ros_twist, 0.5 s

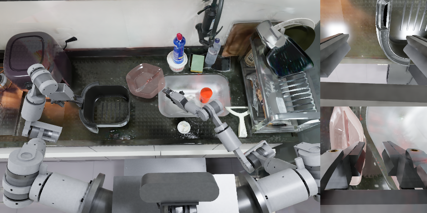R 515 -6 45, 60 45 -66, -42 -53 -74, 25. L 392 468 205, -1 -1 -100, -1 -100 1, 74. Camera -14 37 1298, 34 0 -94, -1 -100 0

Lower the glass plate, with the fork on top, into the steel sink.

right_twist: {linear: {x: -0.013, y: 0.058, z: 0.020}, angular: {x: 0.20, y: 0.12, z: -0.05}}
right_gripper: {position: 0.027}
left_twist: {linear: {x: 0.000, y: 0.000, z: 0.000}, angular: {x: 0.00, y: 0.00, z: 0.00}}
left_gripper: {position: 0.074}
